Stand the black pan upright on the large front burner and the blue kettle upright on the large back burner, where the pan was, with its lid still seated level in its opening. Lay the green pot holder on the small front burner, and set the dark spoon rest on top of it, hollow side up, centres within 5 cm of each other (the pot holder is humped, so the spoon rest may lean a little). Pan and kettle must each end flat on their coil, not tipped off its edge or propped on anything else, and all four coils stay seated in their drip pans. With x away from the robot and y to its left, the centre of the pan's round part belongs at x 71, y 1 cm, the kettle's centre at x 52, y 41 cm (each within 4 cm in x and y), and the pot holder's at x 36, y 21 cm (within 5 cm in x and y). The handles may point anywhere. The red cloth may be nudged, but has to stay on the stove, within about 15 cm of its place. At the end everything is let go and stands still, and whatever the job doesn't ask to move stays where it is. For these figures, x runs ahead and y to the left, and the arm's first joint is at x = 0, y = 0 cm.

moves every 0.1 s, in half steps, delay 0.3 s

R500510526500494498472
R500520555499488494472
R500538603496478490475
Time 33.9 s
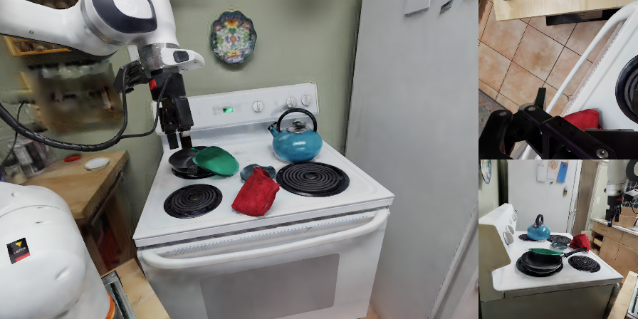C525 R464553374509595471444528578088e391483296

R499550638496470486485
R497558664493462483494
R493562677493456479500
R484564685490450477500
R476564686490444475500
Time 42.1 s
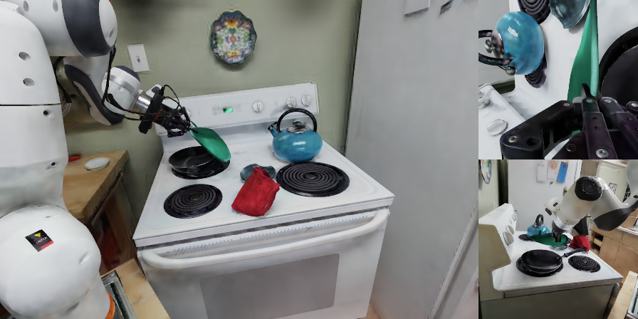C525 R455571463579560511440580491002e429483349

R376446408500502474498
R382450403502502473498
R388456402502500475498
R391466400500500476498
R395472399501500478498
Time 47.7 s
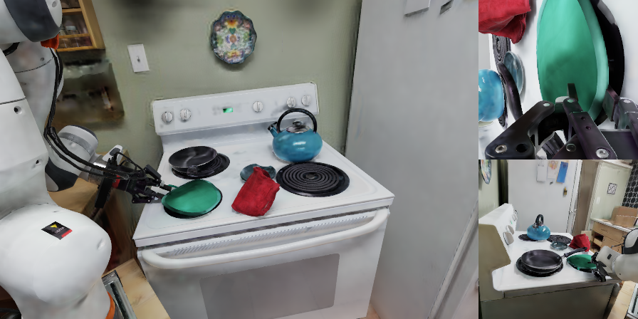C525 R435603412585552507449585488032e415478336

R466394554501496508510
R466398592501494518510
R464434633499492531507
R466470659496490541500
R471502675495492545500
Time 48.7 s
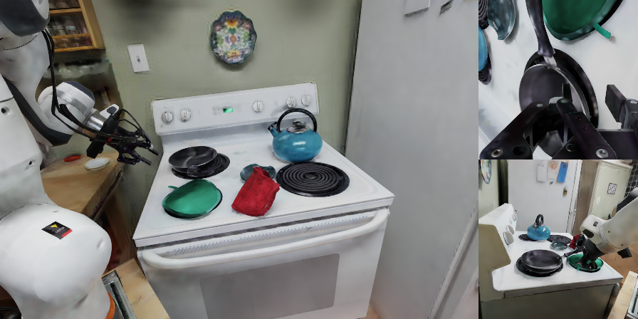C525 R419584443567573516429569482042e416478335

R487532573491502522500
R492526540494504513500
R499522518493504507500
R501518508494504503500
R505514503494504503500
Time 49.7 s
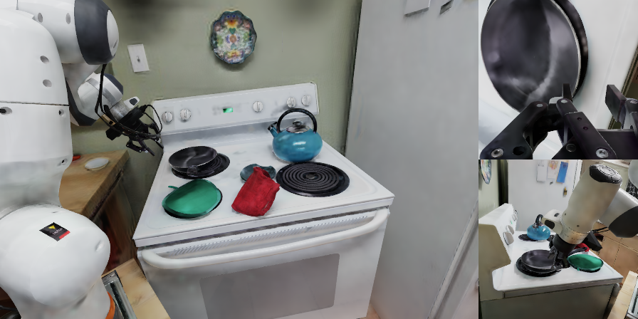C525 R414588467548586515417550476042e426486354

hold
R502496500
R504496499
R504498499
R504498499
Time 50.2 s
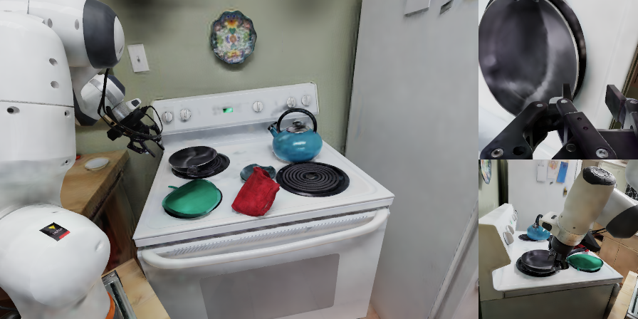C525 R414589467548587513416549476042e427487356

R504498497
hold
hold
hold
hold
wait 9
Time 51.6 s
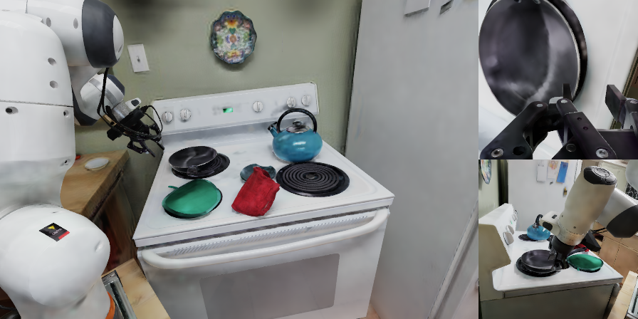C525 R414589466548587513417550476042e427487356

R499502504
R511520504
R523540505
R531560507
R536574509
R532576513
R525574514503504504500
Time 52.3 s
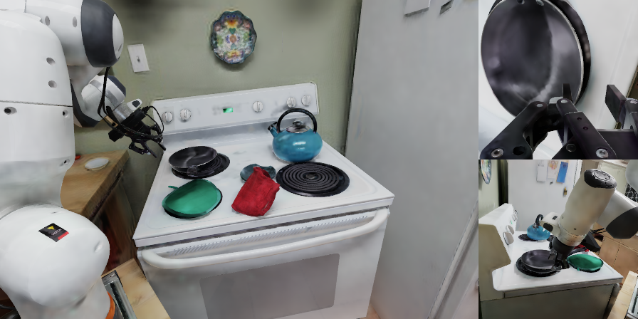C525 R418591466549586513418551475042e428487356

R514558514503504506500
R504544514503504506500
R498528512503504504500
R496518511
R494514511
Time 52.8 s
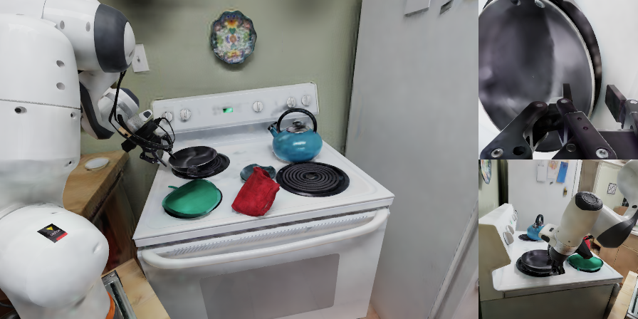C525 R424601467549586513418551474042e431489359

R493512509505504503500
R493512509503504504460
R493514509503504504460
R495514509502504502462
R495510509502502502471
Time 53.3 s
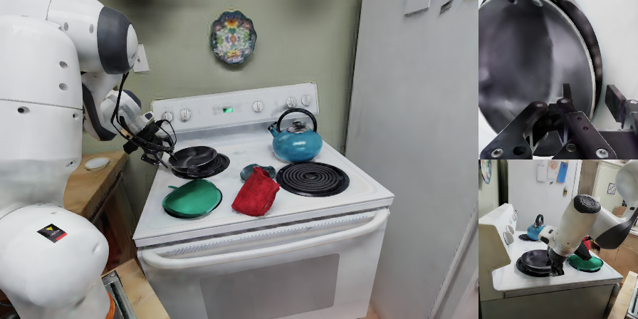C525 R424602467549586513417550475040e432490360

R495506507500502500480
R495500507500500500490
R497500505500500500492
R498500502500500500493
R500480498500500500493
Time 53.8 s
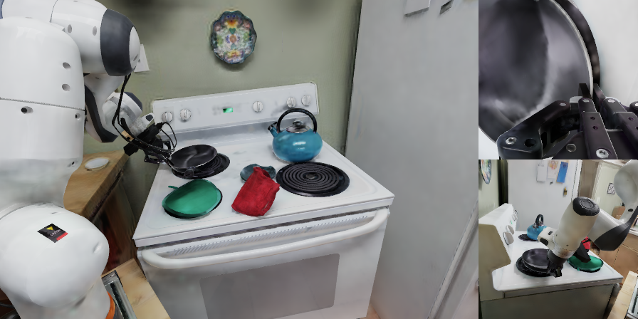C525 R424604468548587514417550477008e432490361

R501458494
R504434489
R506412485
R509402480
R514400475
R516422473495498495493
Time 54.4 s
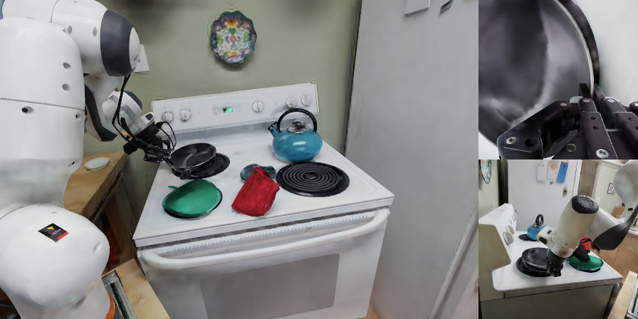C525 R423603469547587514416549478007e431490360

R516444471495498495493
R514462472493498495493
R514474474493498495493
R514476474493498495493
R514476474493498495493
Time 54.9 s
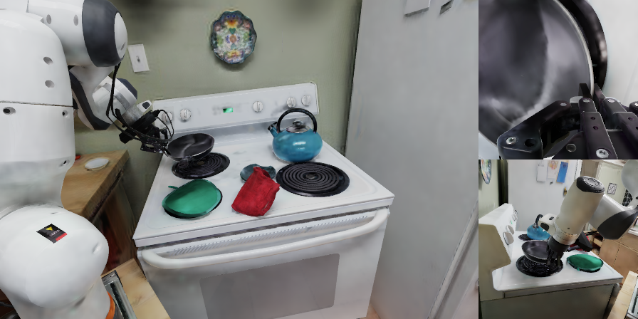C525 R422592469547587516415549479007e429486355

R513476478495498497493
R509480482
R506486489
R503494493
hold
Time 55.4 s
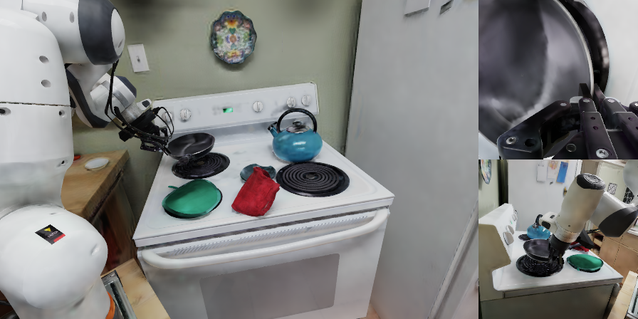C525 R424590467547587514416549477007e429486354

R498504502
R499504504
R499504506
R499504506
R497504507
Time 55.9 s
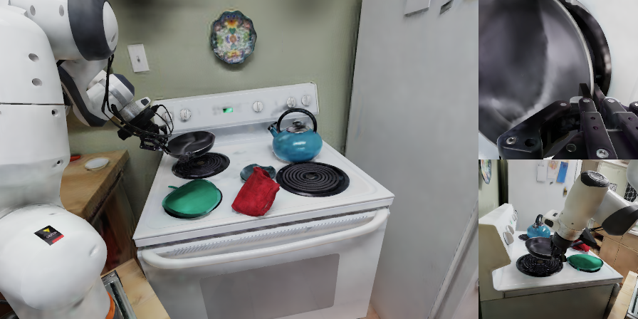C525 R424589465549586513417550476007e428484352

R497504507
R497504507
R497504507
R497502507
R497502507
R497502507
R497500507
R497500505
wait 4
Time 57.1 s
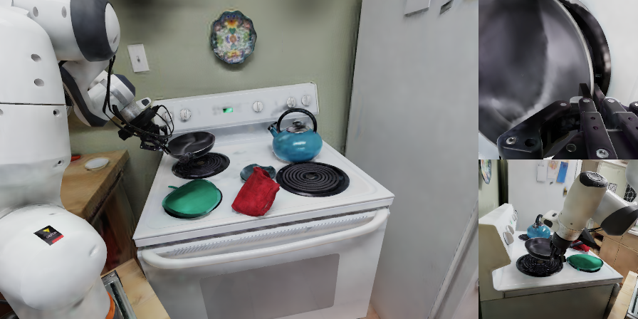C525 R424589466548587513417550476007e428485352

R524494488498504500493
R549488478496510501493
R593476459494516503493
R631464443492522503493
R657456429490524502493
R666454420490524500493
R663458414492524499493
R658462413494526499493
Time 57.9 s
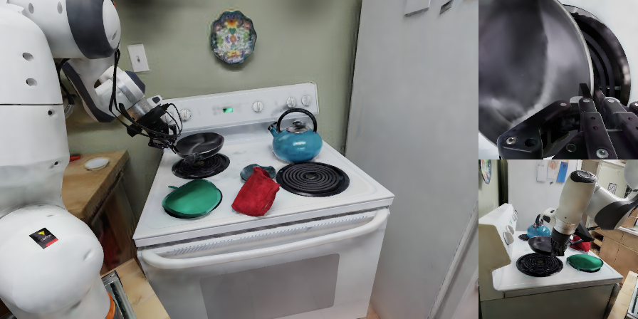C525 R436588463546589507413546483007e430484350

R657470415496526499493
R657476419496526499493
R658486425496526499493
R657494429498526500493
R656504437498526500493
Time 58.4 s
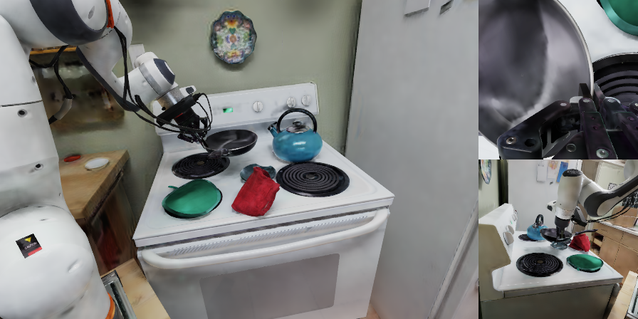C525 R467581452545589496411545497007e431481342

R658510447500526500493
R658520459500524500493
R659532469500524502493
R654542478498522500493
R651546483498520500493
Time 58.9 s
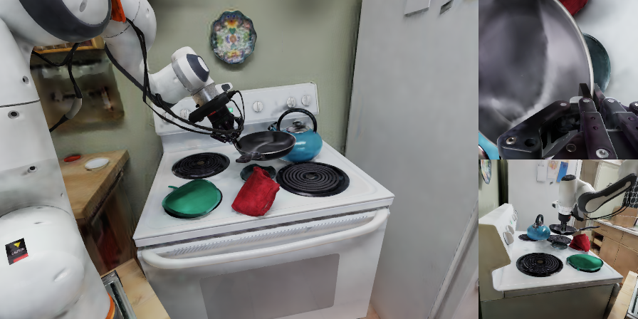C525 R501581439543589486412545515007e438481341

R645552485498518498493
R642554486498518498493
R611566495498514498493
R580578504498510498493
R544576511497506496493
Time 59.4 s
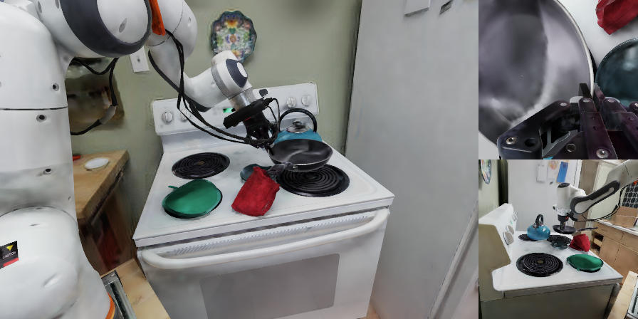C525 R527588433540590480415544528007e450487346

R521570515
R510554513
R507538509
R509526505
R510518502499500494493
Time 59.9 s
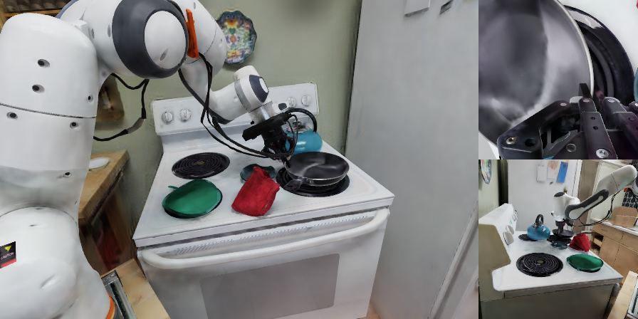C525 R536600434538590478415543532007e458493351

R512514498499500494493
R512510496499500494493
R511508494497502494493
R509508495497502494493
R509508495497502494535
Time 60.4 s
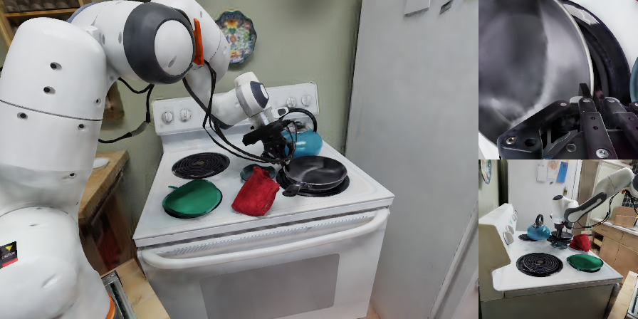C525 R536604435538590479415543532007e460495353

R509510495497502494535
R505508495497500496533
R499512496498502498524
R495514497498502500515
R495512497498502502506
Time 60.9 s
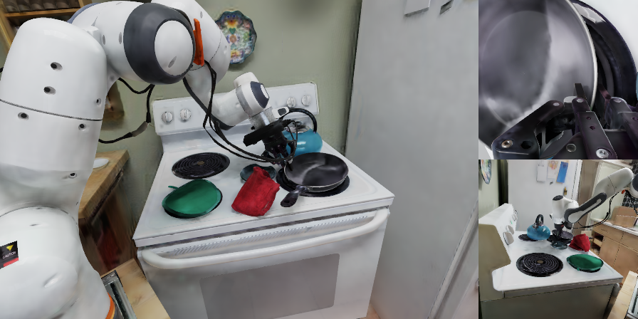C525 R537603435540589478416545532022e460495353

R495510497
R497504496
hold
hold
hold
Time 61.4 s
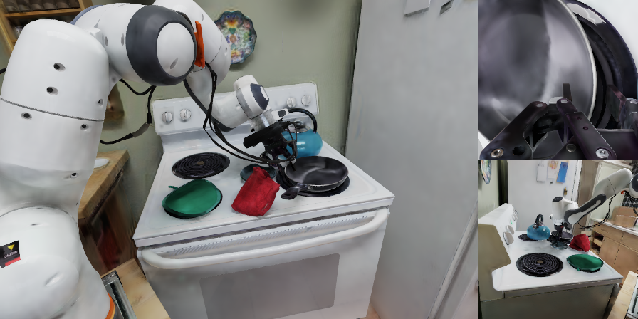C525 R537605435540589477417546532042e460496353

R489474506
R478450514
R472422527500488502500
R469400537500476502500
R486386553497446505522
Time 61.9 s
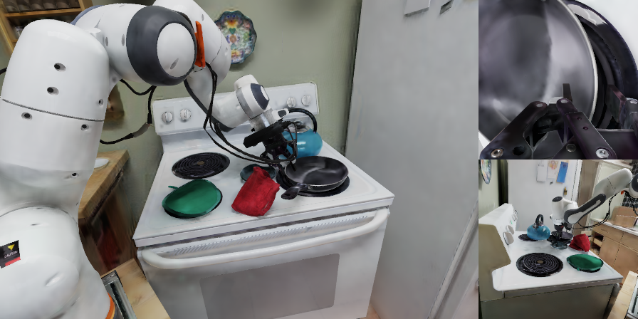C525 R537604435540589477417546532042e460496353

R504384562495422507522
R519388570493406507519
R530394576495396509510
R534400578495392509500
R535402580495390509500
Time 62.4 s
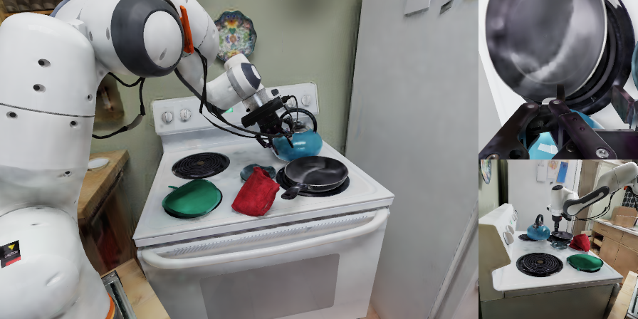C525 R536586445545588486412547508058e456492351

R535400584497388507500
R534398588497386507500
R535402592499390506500
R537408595501396506500
R535428582501416506500
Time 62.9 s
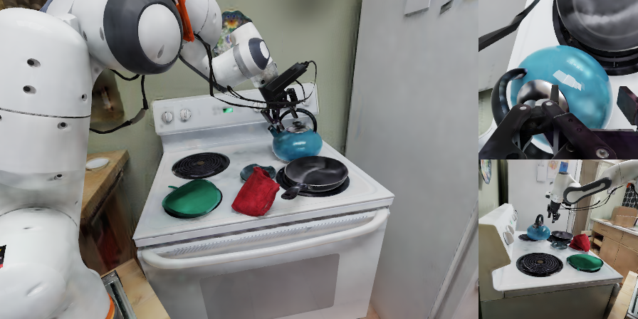C525 R542566459542590511425542449064e458491348

R531444568501432508500
R520470548503456508500
R513486532503474508500
R505494521505486505500
R500496514505490505500
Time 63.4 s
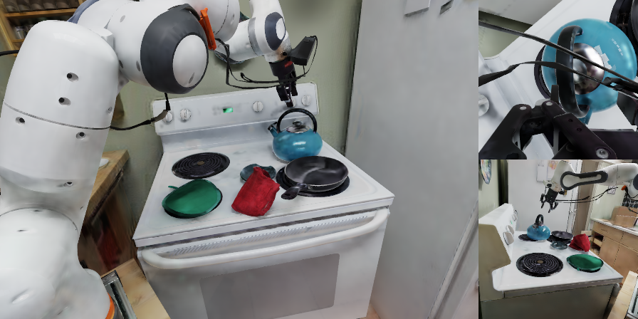C525 R547551471530591528462538416064e465497349

R498494510503492504500
R497494509503494504500
R499494506
R501498504
hold
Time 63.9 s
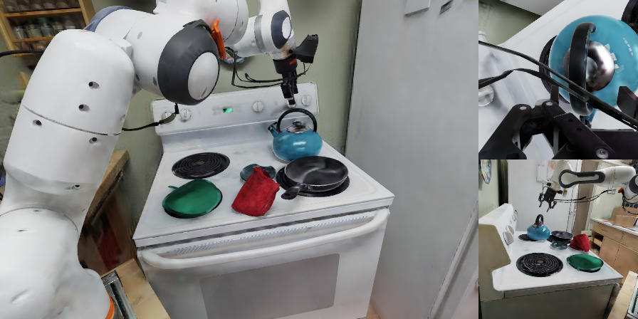C525 R549550474526591531467538414064e469501351

hold
hold
hold
hold
hold
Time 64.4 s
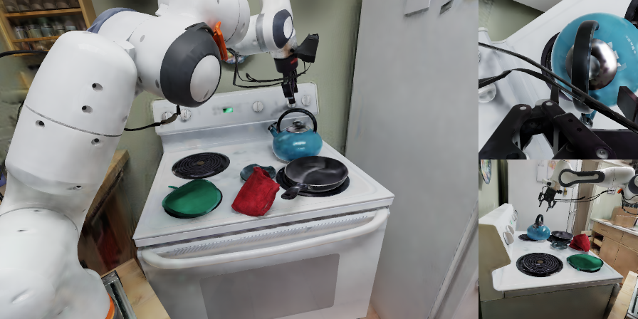C525 R549550474525591532468539414064e469502352

R509520505
R516540512
R525560518
R532570523
R535568527
R535562529501498492500
R532542523501498492500
R527526520502500490500
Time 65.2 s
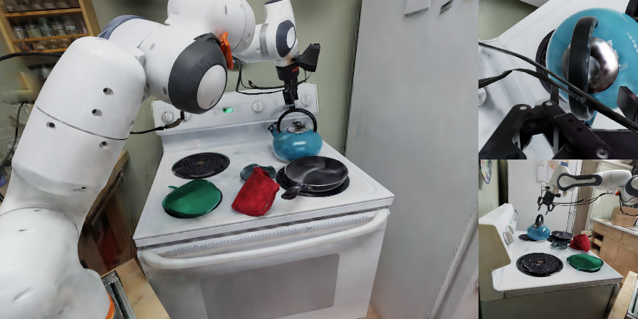C525 R550559476522593531467537413064e472505354

R524510512502500490500
R522500509502500490500
R519496505500500490500
R517496503501500492500
R517498503501502492460
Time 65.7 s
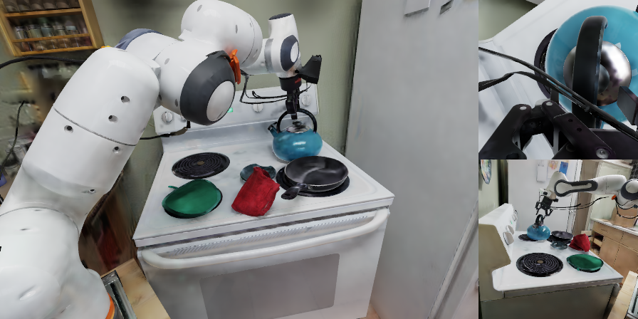C525 R552566479521592532467537413064e474509356

R517502503501502492460
R515502504501502492460
R509502503499502496460
R504502501500502498460
R502500500500502500467
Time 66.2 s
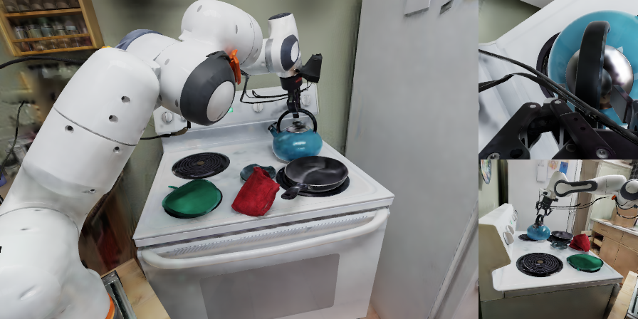C525 R554565479524592532469538413042e474510357

R500500500500502500474
R500500500500502500474
R495476509500502500474
R491452518
R485430523
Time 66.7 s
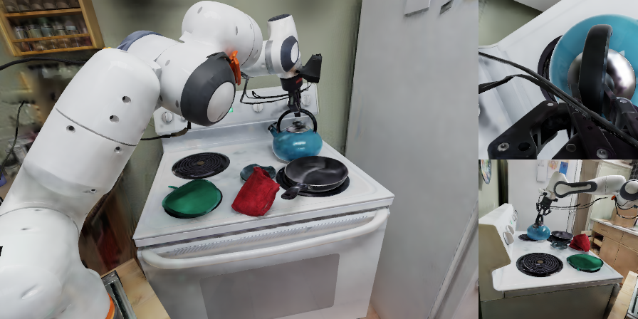C525 R554566480525592532469539413026e474510357

R484412529
R489416522
R496430513
R503450506
R506464499
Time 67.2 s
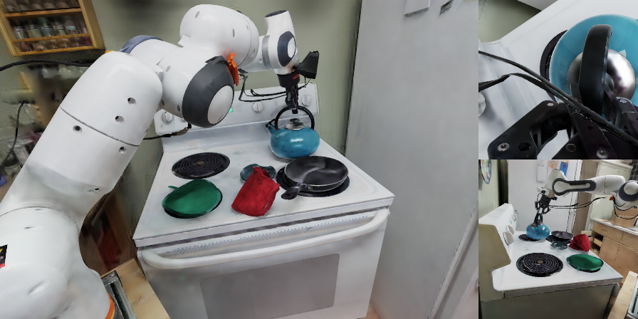C525 R551561483525592530469537413026e473512360

R506468497
R504466497
R500466498
R498472500
R494484501
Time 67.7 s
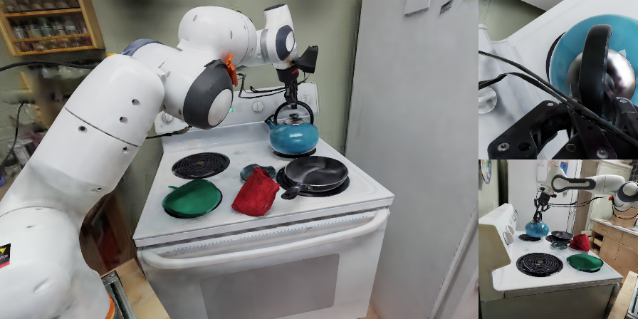C525 R552558484525592531468538413026e472513362

R494494499
R496500499
R497502496
R497502496
hold
